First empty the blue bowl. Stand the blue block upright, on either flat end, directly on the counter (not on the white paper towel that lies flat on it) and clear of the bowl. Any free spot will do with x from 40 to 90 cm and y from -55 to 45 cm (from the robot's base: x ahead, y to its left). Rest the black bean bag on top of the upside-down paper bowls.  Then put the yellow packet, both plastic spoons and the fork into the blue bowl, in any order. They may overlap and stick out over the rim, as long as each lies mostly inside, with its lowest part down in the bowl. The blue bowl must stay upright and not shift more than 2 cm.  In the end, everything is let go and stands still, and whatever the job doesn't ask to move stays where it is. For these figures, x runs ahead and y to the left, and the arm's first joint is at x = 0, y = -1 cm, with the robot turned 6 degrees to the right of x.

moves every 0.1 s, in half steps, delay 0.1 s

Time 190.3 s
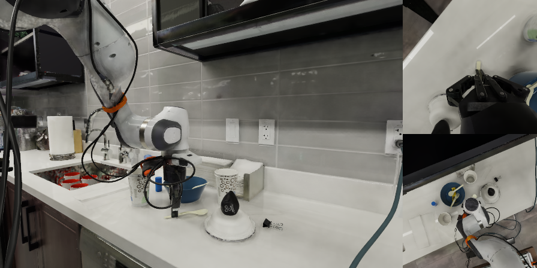C505 R475580425499600501478499598009e424447342

R493370512493496521491
R489358531491494532491
R485358547491492536491
R480390564491492536491
R477420577492492535491
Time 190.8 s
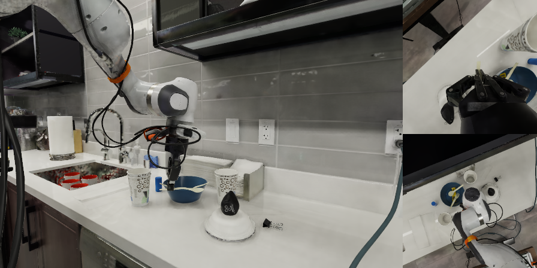C505 R471556426483598495476501597009e421445338

R479460594492492535491
R482490605490494534491
R494524612491494532491
R503548612491496532491
R513568602492498526491
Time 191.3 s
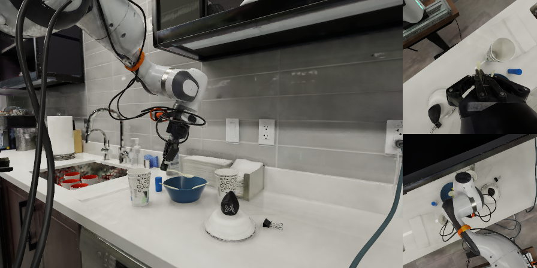C505 R464545438464593489470499595009e428452346

R519574589494500519491
R520570574495500513491
R517550556496502507491
R514540545
R511534534
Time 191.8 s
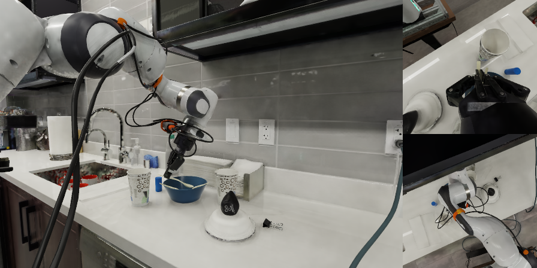C505 R465556448454588486469499595009e437466358

R509534528
R509534526
R508536523
R509536524
R509538524
